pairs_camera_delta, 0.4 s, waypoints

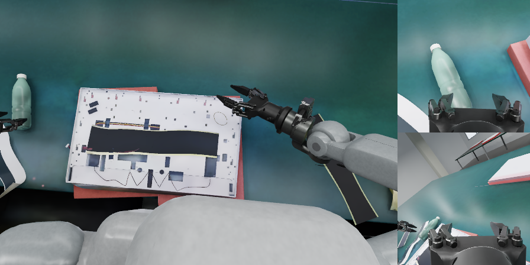R 80 -118 861, -80 -44 40, 59 -48 64, 75. L -613 -53 996, 19 -24 95, 95 29 -12, 76. Camera 1073, 0 -22 -97

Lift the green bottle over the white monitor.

R: position x=+1 y=-26 z=-13 rotation rx=+7.8 ry=-3.5 rz=-2.4 grip=+10 | L: position x=-37 y=-2 z=+6 rotation rx=-2.1 ry=-5.2 rz=-11.9 grip=+9
